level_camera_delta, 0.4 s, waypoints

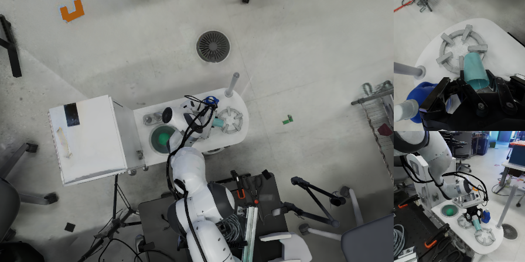R 75 1455 149, 60 80 0, -33 25 -91, 48. Camera 1503, -1 100 7, 100 1 0

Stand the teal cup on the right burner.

R513449495510544510460
